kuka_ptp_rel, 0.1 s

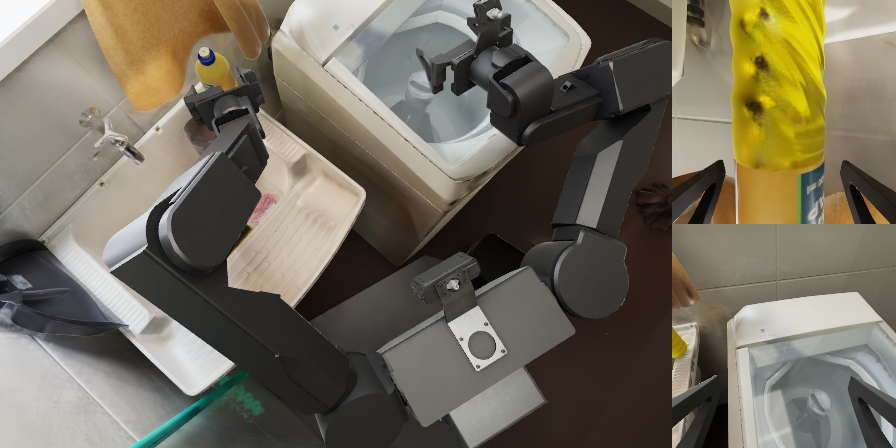R joints -102 50 75 -133 -46 -74 89, 538 -214 536, 93 3 -37, 5 -100 4, 99. L joints -52 -164 33 92 -20 -30 -22, 744 142 405, 93 -7 -35, 7 100 0, 89. Torso joints 143. Base. Camera 219 173 1127, 22 -12 -97, -49 -87 0

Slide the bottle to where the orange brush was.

L: PTP_REL {A1 -1.16, A2 0.69, A3 1.65, A4 -0.60, A5 -0.68, A6 -0.57, A7 0.62}
L: GRIP(90.4)
